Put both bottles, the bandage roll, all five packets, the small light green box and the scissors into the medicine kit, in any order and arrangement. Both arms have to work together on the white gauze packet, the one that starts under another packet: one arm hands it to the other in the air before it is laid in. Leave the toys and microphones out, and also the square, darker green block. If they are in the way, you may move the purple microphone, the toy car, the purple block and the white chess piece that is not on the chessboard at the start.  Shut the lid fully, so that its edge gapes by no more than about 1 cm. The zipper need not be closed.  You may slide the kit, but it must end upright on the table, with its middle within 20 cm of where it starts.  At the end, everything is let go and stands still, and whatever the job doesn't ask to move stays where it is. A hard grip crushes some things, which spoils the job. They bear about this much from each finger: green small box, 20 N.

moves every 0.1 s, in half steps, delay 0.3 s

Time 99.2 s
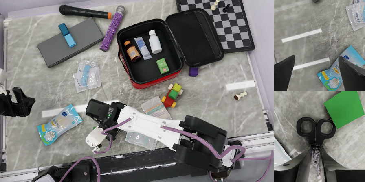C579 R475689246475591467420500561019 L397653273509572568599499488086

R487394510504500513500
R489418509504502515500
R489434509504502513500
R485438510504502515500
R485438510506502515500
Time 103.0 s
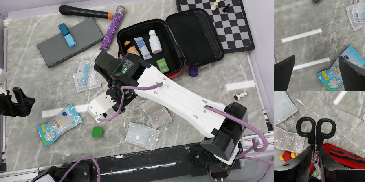C579 R487656270472591470428501570019 L397653273509572568599499488086

R531482558501496504500
R531484554501494504500
R536482565503496504500
R530484552503496504500
R533484557505496507500
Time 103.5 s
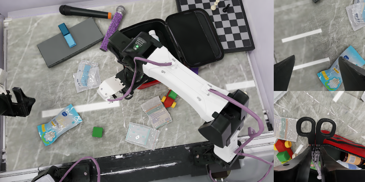C579 R494657283471591471430501571019 L397653273509572568599499488086

R533484557507494507500
R533482569509494509500
R527484556509494507500
R528488552507496507500
R524490545507494507500
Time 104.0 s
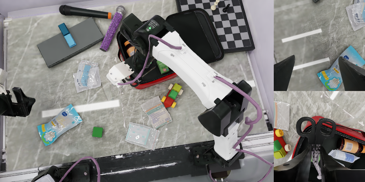C579 R500656295468591474432497573019 L397653273509572568599499488086

R522502547505494505500
R520514547504496502500
R516542530496496498500
R508562515489494493500
R499562506489492493500
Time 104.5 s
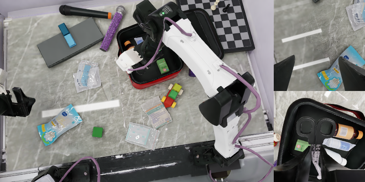C579 R506658307465591478433492574019 L397653273509572568599499488086

R498568504493492493500
R498562502498494498500
R496552501502494500500
R496542501504494501500
R493530507506494503500
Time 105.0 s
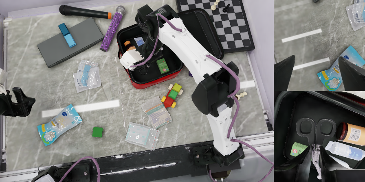C579 R508672310470591470433502574019 L397653273509572568599499488086

R493528507506494503500
R496530503504494501500
R498528502504494501500
R498524502
R498522500
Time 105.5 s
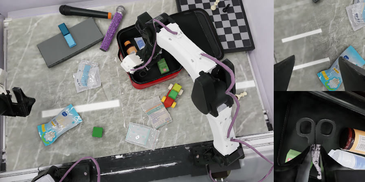C579 R508680310470591470433502574019 L397653273509572568599499488086

R498518502
R498520500
R498518500
R500514498
R500508498
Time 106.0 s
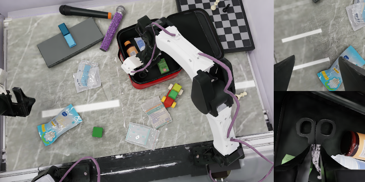C579 R508685310469591471433501574019 L397653273509572568599499488086

R501504496500496498514
R501502496500496498509
R501500496500496498507
R501500496
R501500496
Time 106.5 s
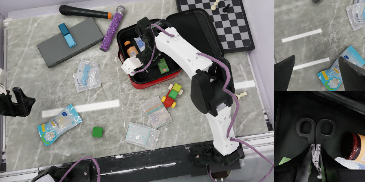C579 R508687310469591471433500574025 L397653273509572568599499488086

R501500496
R502500496
R502500496
R504500497
R504500499
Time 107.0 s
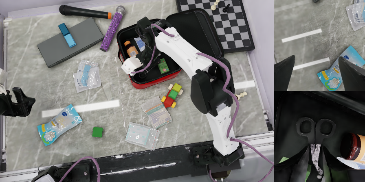C579 R508687310469591471432500574028 L397653273509572568599499488086

R504500499
hold
hold
hold
hold
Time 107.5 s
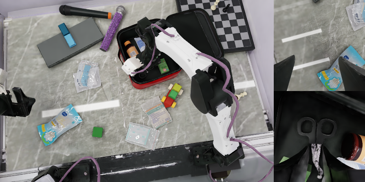C579 R508687310470591471432501573028 L397653273509572568599499488086

hold
R498460502
R498424502
R498388504504500502500
R498370502505500505500
R503364494509500509500
R505358489515500512500
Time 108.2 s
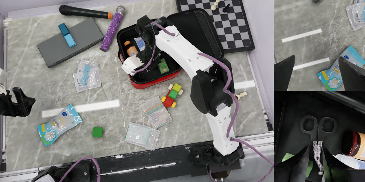C579 R508683311470591471432501573028 L397653273509572568599499488086

R505350489522500519500
R499332492529498524500
R491338475523506523500
R486358452514516518500
R483402425497526508510
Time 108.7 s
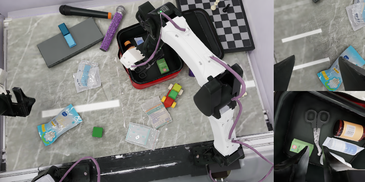C579 R508664310468591475432496573028 L397653273509572568599499488086

R480438405484532500510
R485466411480530495507
R489480412481534493508
R491482412483540494507
R491476412489542495506
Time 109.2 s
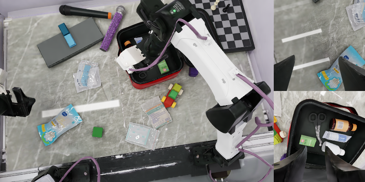C579 R507646301462591482438489577038 L397653273509572568599499488086

R484474417498544502509
R478482421505544507509
R478494423509546509507
R478492453511538511500
R471500462512540514509
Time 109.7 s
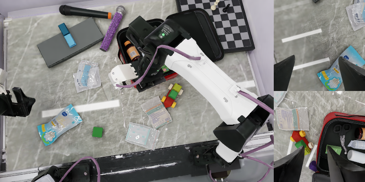C579 R506648282468592476452506588049 L397653273509572568599499488086

R468510464512542514508
R472526448511546511506
R471512462512536514500
R466512465514538516508
R465518471514540518508
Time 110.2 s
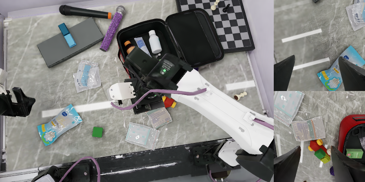C579 R506652268467593482470508595061 L397653273509572568599499488086

R469534460512544516507
R470522468510536515500
R464520469512538518509
R461522471512540520508
R465530461512542520506
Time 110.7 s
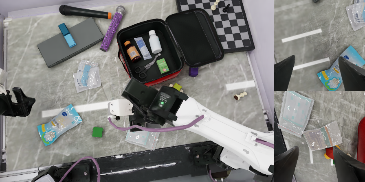C579 R505661255468594490487506599069 L397653273509572568599499488086

R466522467510536519500
R461514477509536521508
R459506487511534522508
R463506487511530522506
R468504486510526519500
